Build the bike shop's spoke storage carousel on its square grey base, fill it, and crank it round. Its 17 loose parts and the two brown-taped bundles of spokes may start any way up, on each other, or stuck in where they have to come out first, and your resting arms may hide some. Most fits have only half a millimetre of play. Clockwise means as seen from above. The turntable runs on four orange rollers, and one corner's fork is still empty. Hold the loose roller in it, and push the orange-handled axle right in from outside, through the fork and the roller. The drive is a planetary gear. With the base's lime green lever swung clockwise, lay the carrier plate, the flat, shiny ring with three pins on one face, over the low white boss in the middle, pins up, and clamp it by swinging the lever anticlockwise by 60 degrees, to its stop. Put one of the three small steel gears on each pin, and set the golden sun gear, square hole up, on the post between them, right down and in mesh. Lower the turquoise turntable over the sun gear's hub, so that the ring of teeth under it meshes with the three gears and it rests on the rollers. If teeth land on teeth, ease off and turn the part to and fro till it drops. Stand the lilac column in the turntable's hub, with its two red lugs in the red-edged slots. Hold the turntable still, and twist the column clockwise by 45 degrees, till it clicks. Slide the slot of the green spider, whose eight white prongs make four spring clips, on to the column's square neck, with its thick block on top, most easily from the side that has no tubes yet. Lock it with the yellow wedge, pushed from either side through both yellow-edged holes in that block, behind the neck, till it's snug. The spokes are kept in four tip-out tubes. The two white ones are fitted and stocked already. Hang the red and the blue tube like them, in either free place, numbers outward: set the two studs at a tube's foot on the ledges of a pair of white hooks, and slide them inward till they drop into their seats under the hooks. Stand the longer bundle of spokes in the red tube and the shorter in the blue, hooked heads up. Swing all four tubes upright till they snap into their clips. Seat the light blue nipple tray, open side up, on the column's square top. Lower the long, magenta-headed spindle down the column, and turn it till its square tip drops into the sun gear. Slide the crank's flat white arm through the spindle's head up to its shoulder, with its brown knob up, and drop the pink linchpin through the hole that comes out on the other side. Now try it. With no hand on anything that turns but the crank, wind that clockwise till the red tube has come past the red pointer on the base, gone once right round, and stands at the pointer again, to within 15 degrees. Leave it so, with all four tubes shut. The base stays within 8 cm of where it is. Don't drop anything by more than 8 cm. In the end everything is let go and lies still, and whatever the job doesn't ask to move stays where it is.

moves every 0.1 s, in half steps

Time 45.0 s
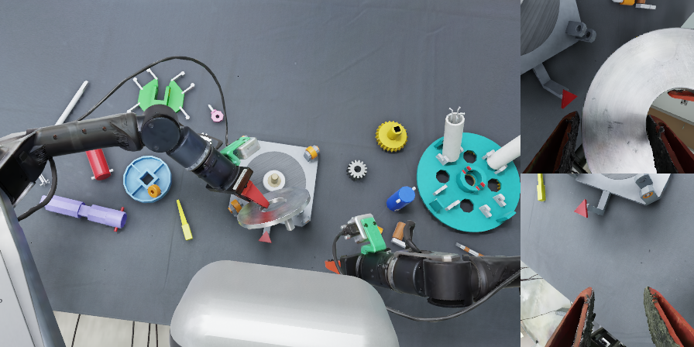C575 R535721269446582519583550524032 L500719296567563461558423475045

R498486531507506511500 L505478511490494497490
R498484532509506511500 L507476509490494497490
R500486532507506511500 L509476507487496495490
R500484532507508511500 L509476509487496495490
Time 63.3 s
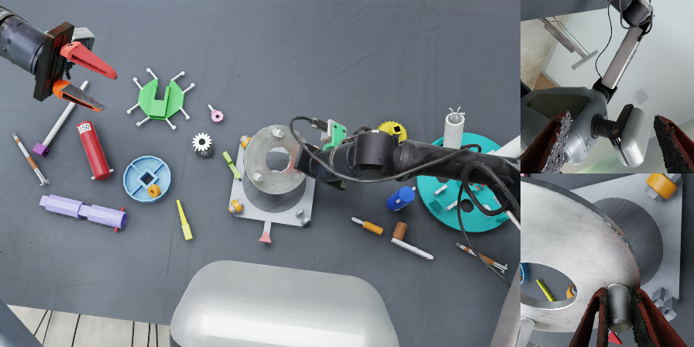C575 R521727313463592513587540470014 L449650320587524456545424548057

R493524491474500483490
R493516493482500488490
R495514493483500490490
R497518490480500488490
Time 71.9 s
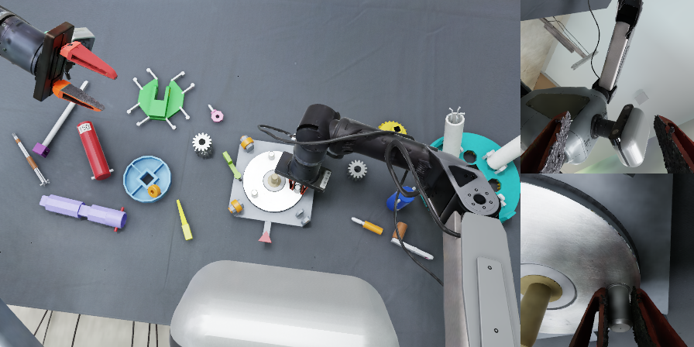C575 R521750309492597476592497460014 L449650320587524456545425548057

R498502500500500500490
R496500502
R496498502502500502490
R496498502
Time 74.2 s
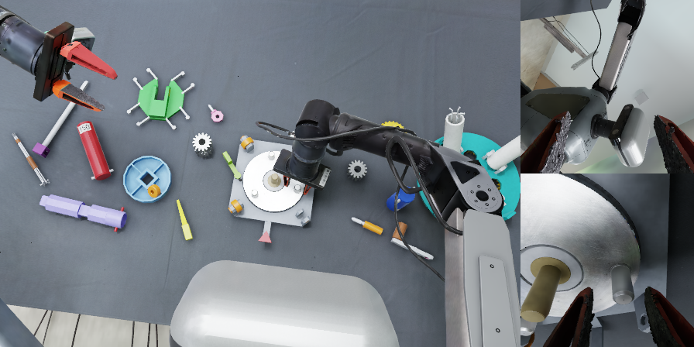C575 R520744310492597475592498461033 L449650320587524456545425548057

R550414530
R543446525
R524478515
R506496503
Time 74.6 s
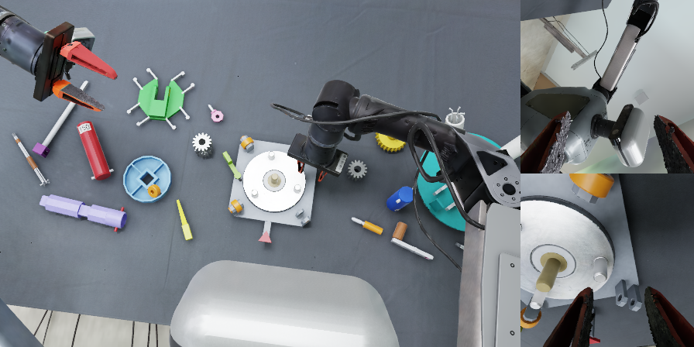C575 R526735314492597477591498459033 L449650320587524456545425548057

hold
hold
R510504503500498502500
R540516517498494502500
R581532534498494502500
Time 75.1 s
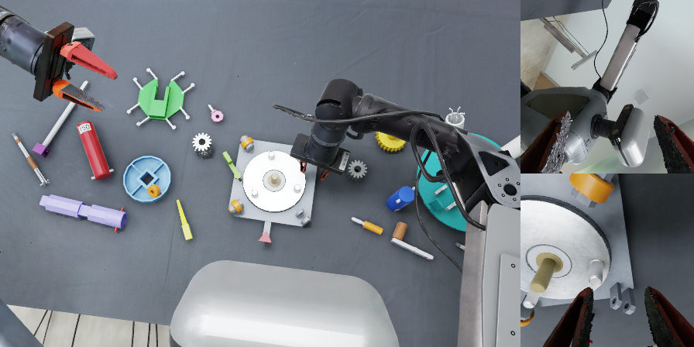C575 R528736314492597477593499464033 L449650320587524456545425548057

R616544546498498502500
R632546542498498502500
R621540532500500500500
R585528518500502500500
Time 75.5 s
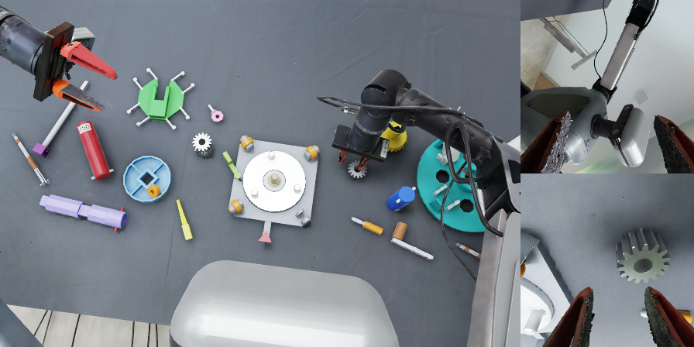C575 R551744322492597475595500469033 L449650320587524456545425548057

R541516507
R515506504
R502502502
hold
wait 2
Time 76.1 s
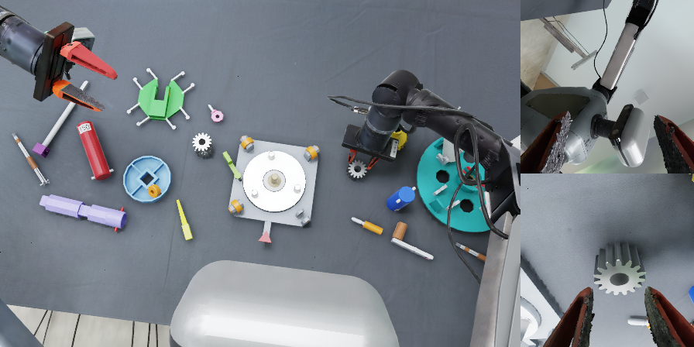C575 R554745323491597475595500468033 L449650320587524456545425548057

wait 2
L502504500502502500500
L506514499506504501500
L512528499513508505500
L518546496519512506500
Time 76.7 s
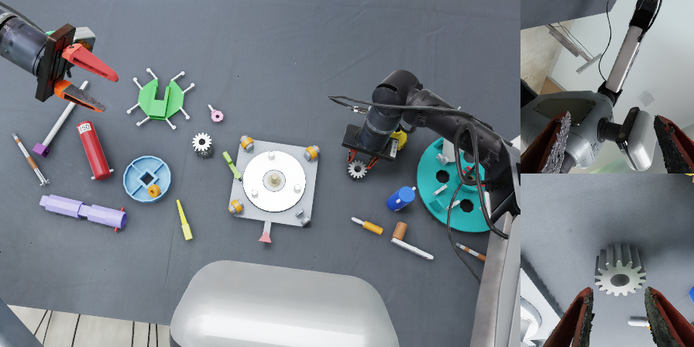C575 R554745323491597476595500468033 L449653320585528456547422542057

L528560495525518507500
L533574492529524509500
L535584492533528510500
L535592490537534510500
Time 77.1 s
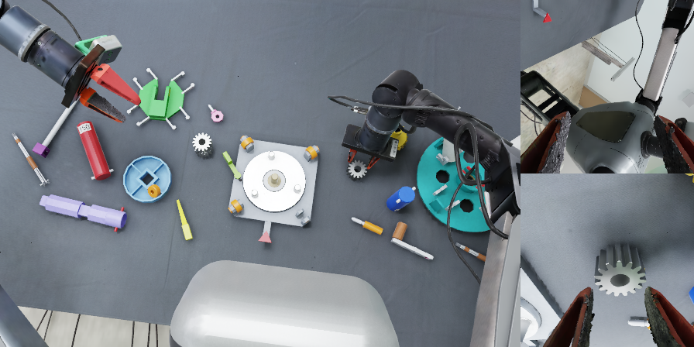C575 R554745323491597476595500468033 L453668319576544452556419515057

L535598490541540509500
L533602490545544509500
L533606490545550507500
L531608490547556504500
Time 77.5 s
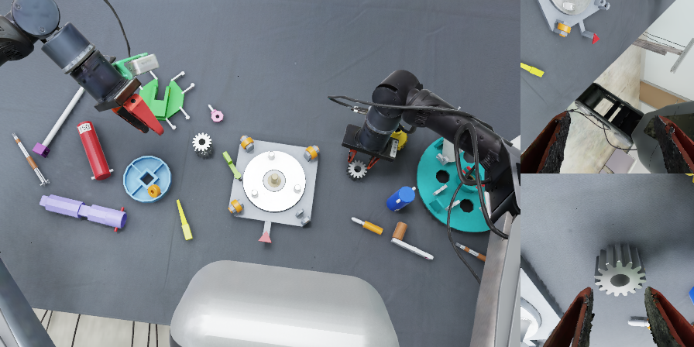C575 R554745323491597476595500468033 L456685319560562449559423476057

L531608492547560504500
L530604494547564502500
L530600498544568501500
L530596500542572499500
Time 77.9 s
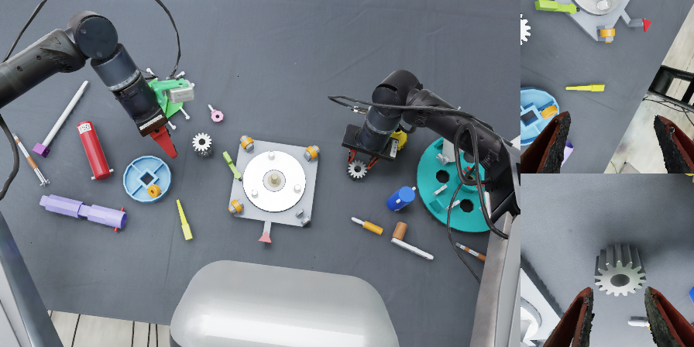C575 R554745323491597476595500468033 L460708320534582454534444425057

L535592504542576499500
L537584506540576499500
L541576507536576498500
L543568509534576496500
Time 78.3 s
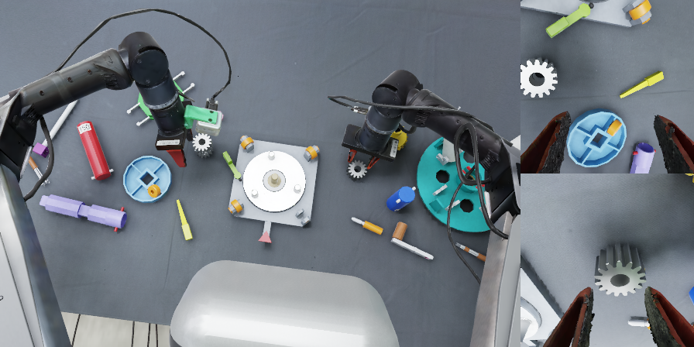C575 R554745323491597476595500468033 L464723322515593465493466406057

L545562509532572496500
L549554508528570499500
L551548508526566499500
L553540506524562497500
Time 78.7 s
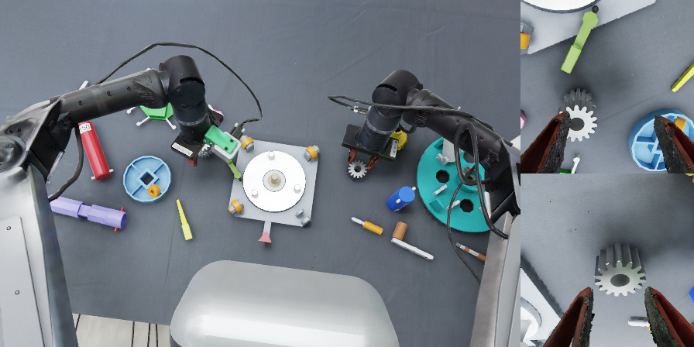C575 R554745323491597476595500468033 L471733326503598482449486415057

L549534504522556497500
L545528505518550498500
L543522503516542498500
L538516501512534499500
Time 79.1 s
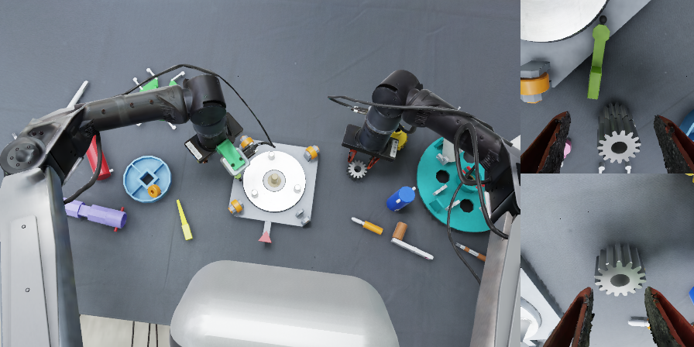C575 R554745323491597476595500468033 L478739328499600495423497437057

L532512498508526499500
L524508497506516499500
L515504494502508500500
L509502495
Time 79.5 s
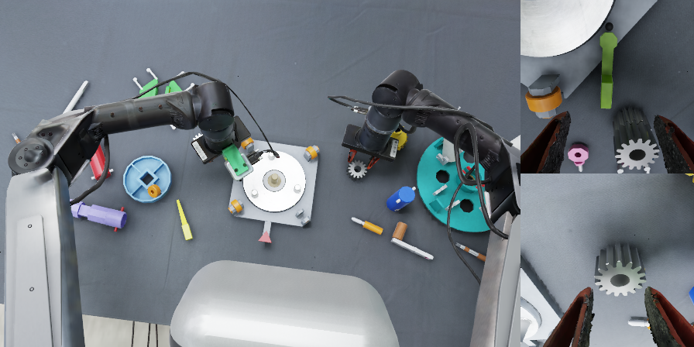C575 R554745323491597476595500468033 L481740329499600500416499446057

L507500495
L508500497
L508500497
L506500497
hold
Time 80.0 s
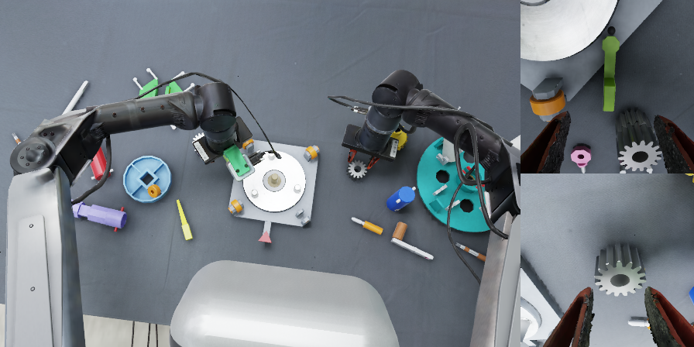C575 R554745323491597476595500468033 L482740328499600500415499447057

hold
hold
L500504500500500500460
L500508500500500500460
L500512500500500500472
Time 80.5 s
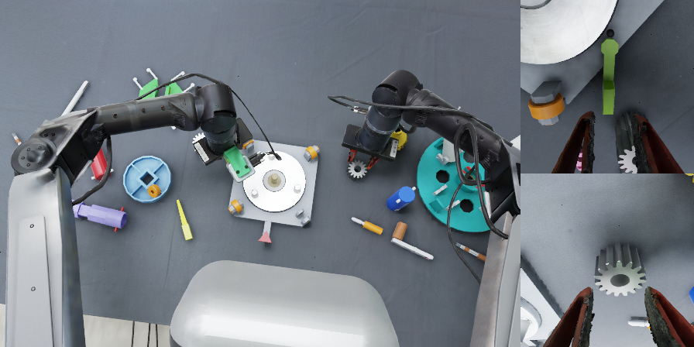C575 R554745323491597476595500468033 L482741328499600499415499447021

L500510500502500500492
L500510502
L500508502
L498504502
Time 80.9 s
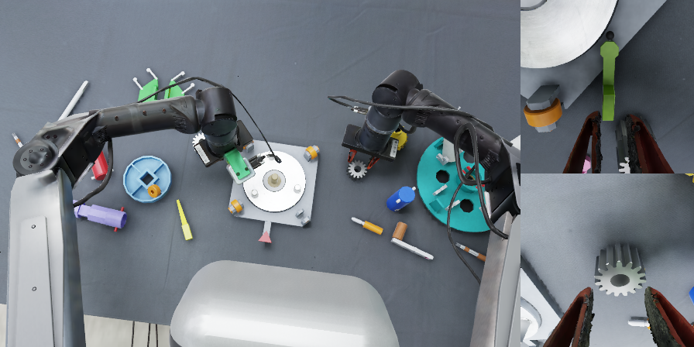C575 R554745323491597476595500468033 L482743328499600500415499447016

hold
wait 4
L500506504
L501510506
L500514504
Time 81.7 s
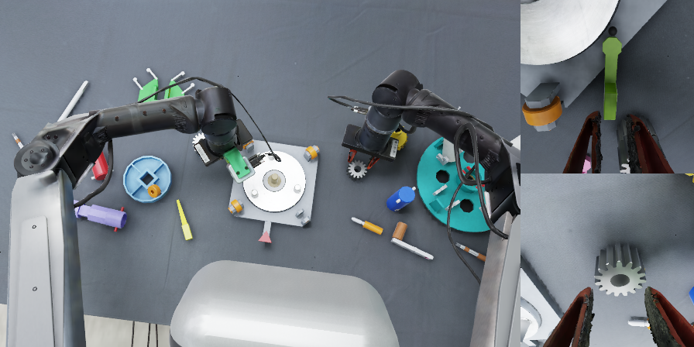C575 R554745323491597476595500468033 L482744329499600500415499447016

L502514504
L502512502
L502510500
L504510498
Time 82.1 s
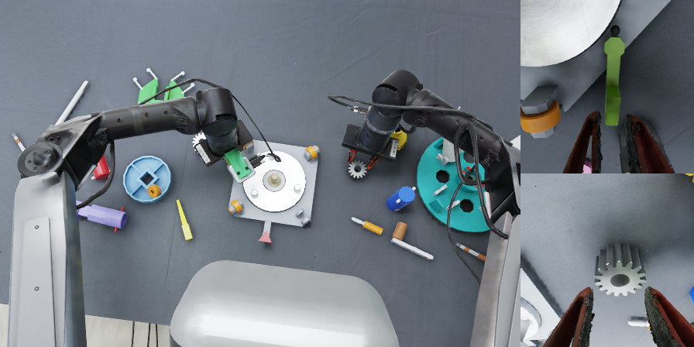C575 R554745323491597476595500468033 L482746329499600500415499447016

L502512500
L502512500
L502512498
L502512498
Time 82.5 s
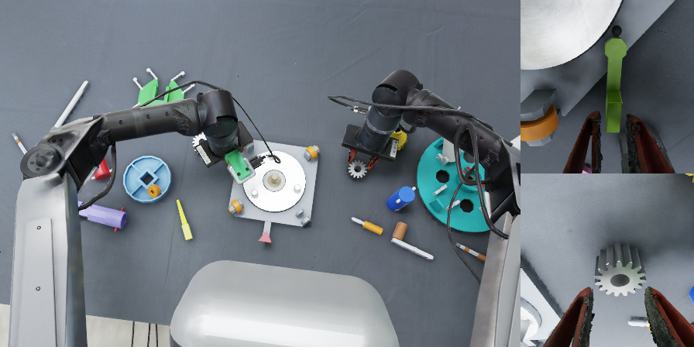C575 R554745323491597476595500468033 L482748329499600500415499447016

L502512498
L502512500
L502510500
L502508500
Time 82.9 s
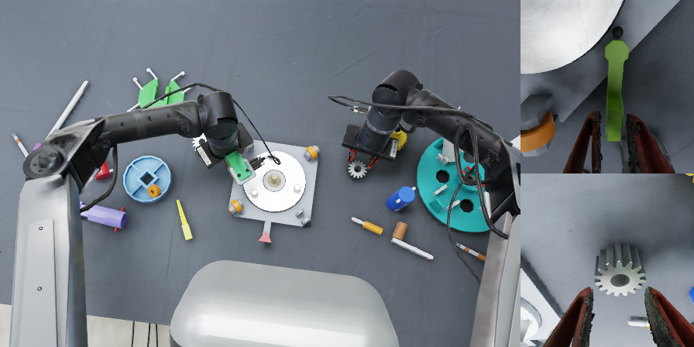C575 R554745323491597476595500468033 L482750329499600500415499447016

L502506498
hold
hold
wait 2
L498500498500492500500
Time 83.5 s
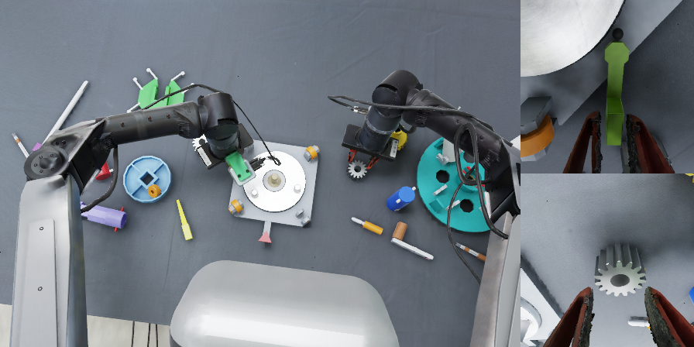C575 R554745323491597476595500468033 L482750329499600500416499446016

L494500497500482500500
L491500495500478500500
L491500493500478500500
L487500492498478500500
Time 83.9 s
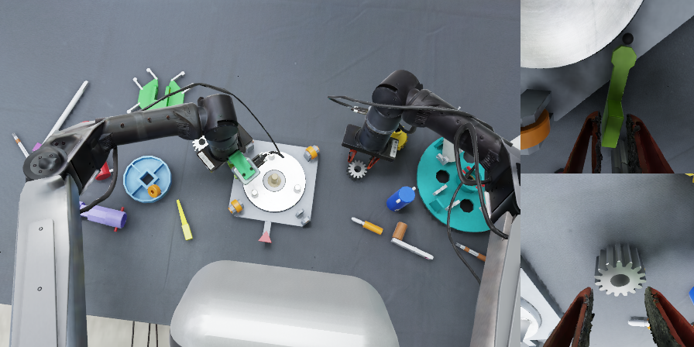C575 R554745323491597476595500468033 L482750328499600500425500434016

L485500492498478500500
L485500492500476500500
L483500492500476502500
L483500490498478502500
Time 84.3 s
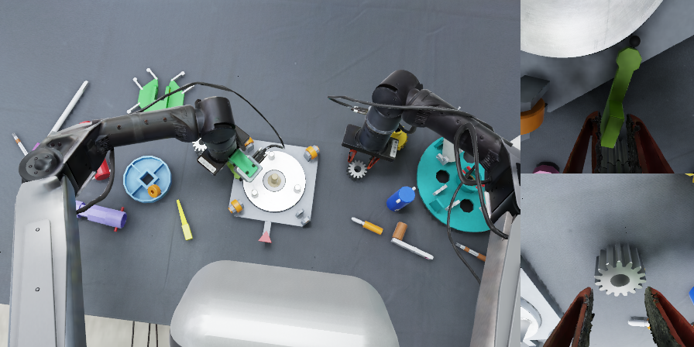C575 R554745323491597476595500468033 L482750327500600501435501424016

L484500488498478502500
L482500488498476502500
L484502488498478502500
L484502486498478502500
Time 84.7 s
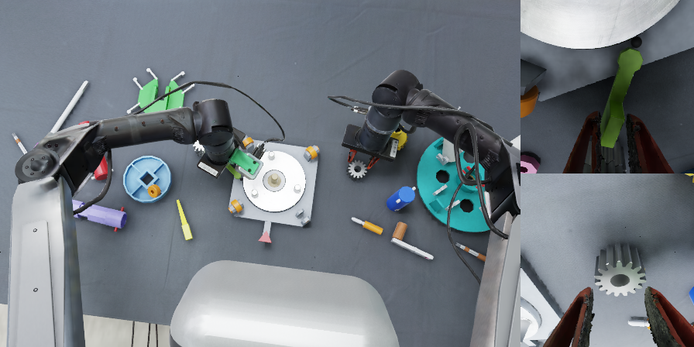C575 R554745323491597476595500468033 L480750326500600501450501413016

L484502486498476502500
L484502484498476502500
L486502484496478500500
L488502483496478500500
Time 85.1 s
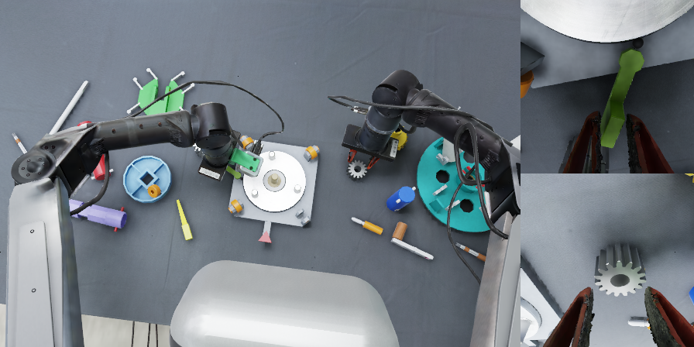C575 R554745323491597476595500468034 L479750325500600502465502406016

L488502481496476502500
L487502479496478502500
L487502477496478502500
L487502475496478502500
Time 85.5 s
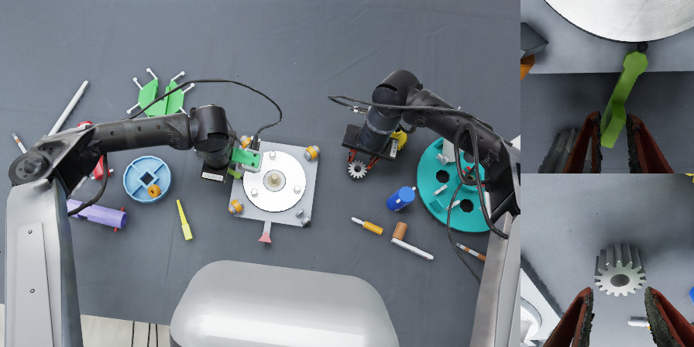C575 R554745323491597476595500468034 L479750324500600503480503402016

L489502475494478503500
L491502477494478501500
L491502477494478501500
L493502475494478501500
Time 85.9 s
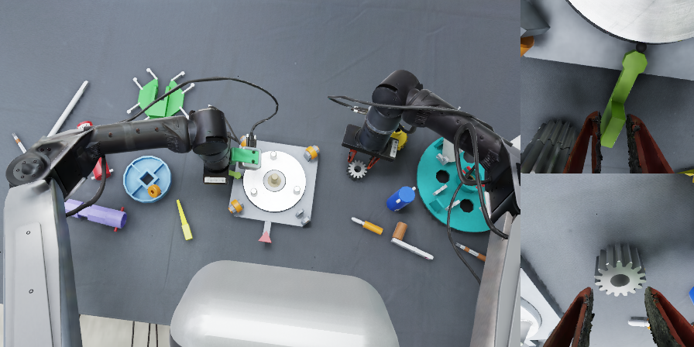C575 R554745323491597476595500468034 L478750322500600503499503400016

L493502475496478500500
L495502474496478500500
L497502476496478500500
L497502476496480500500
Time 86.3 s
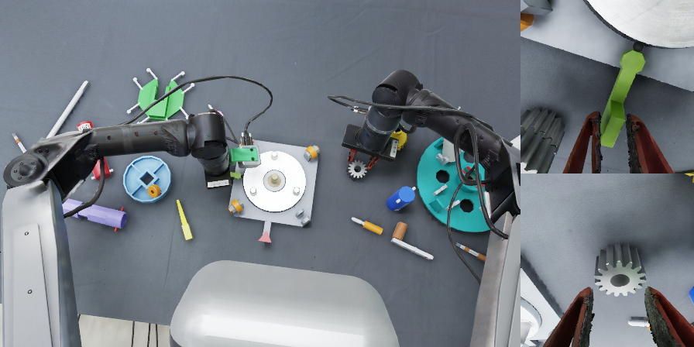C575 R554745323491597476595500468034 L478750320500600502516502401016

L499504476496480500500
L500504480496488500500
L498504484
L498504486
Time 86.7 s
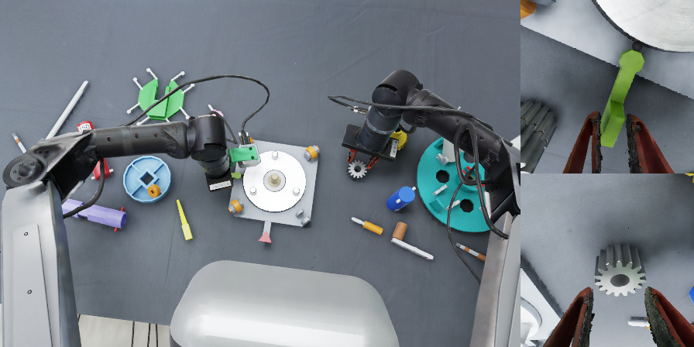C575 R554745323491597476595500468034 L478750319500600502523502403016

L498502486
L498502486
L498502486
L499504490
L499502492
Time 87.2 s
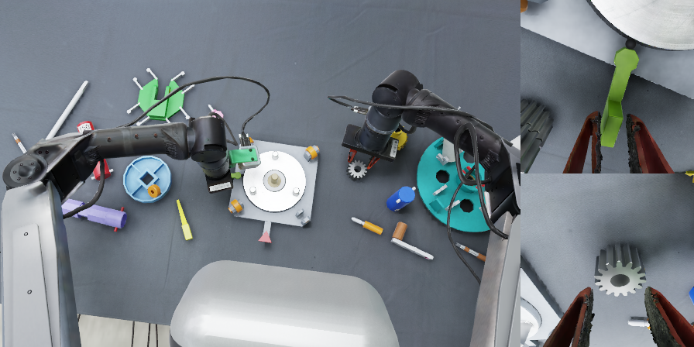C575 R554745323491597476595500468034 L478750318500600502523502403016

L499502494
L499502494
L499502494
L499502494
L500502496
L500502496
L500502496
L500502496
L500502496
L500502496
R500502500500500500529
R500500500500500500529
R500500500500500500517 L500502496
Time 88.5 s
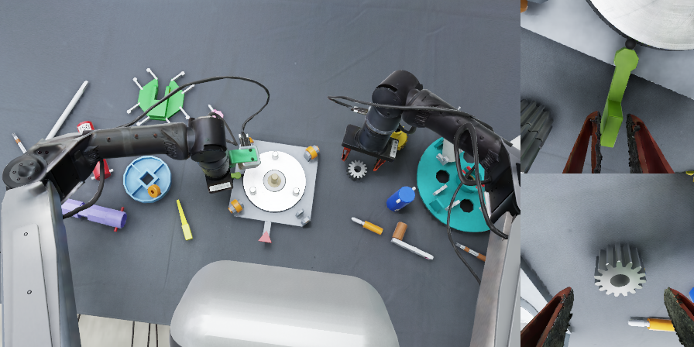C575 R554745323491597476595500468060 L478750318500600502523502403017

hold
L500502496
L500502496
hold
R502508500
R502516500 L500502496
R504520498 L500502496
